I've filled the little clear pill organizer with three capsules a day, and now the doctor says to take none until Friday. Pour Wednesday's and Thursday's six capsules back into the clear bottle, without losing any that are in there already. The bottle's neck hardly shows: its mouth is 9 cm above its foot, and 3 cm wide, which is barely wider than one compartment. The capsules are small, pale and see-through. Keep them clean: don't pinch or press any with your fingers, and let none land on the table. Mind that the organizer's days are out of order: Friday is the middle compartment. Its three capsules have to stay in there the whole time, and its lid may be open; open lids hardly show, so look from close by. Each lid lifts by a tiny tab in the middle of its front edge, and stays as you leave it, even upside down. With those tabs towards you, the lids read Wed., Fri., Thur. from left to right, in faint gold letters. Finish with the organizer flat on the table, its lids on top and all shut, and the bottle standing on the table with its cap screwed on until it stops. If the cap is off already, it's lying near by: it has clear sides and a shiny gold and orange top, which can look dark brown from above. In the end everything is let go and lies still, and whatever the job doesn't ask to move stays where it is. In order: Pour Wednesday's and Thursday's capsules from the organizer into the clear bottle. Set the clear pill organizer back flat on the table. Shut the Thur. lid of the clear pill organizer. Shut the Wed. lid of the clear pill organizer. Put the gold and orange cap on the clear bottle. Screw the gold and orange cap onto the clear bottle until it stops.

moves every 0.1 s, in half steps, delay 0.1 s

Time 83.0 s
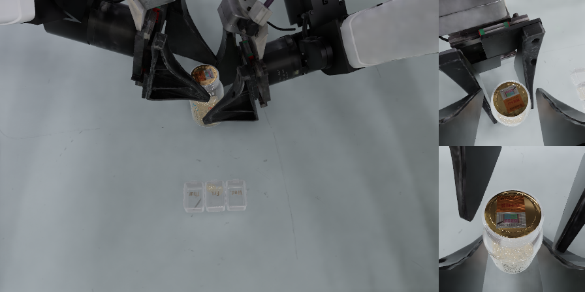C560 R494607329405517475475503597050 L500593330595529488488498401060

R496504522506502500490 L497502512503500492500
R496504522508502501490 L497504512503500492500
R498504520506502500490 L497504510503500492500
R498498522508506501490 L501492514500496494500
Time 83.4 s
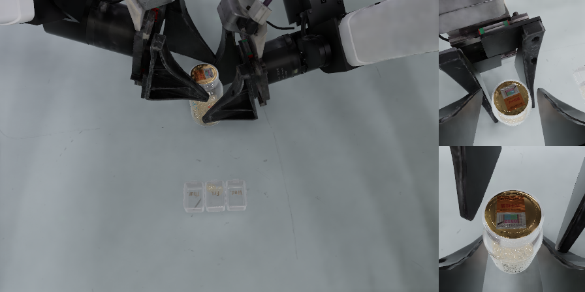C560 R494607329405517475475503597050 L499593331595529489488500401061

R496492526510510501490 L505480518502492494500
R496490526508514501490 L507472515500488494500
R496492522506518500490 L507468511500486496500
R497492512506520500490 L506460504500482498500
